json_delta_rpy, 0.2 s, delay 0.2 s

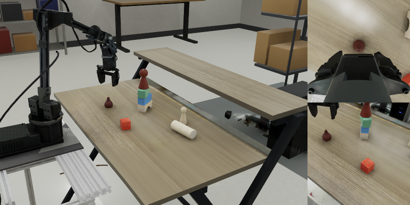R 269 152 101, 2 2 -100, 48 -88 -1, 50. Camera -170 -907 498, 47 79 -39, 86 -51 1

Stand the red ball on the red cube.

{"arm": {"position": {"x": 0.5, "y": -0.2, "z": -2.0}, "rotation": {"roll": -0.1, "pitch": 0.3, "yaw": -0.1}, "grip": 1.00}}
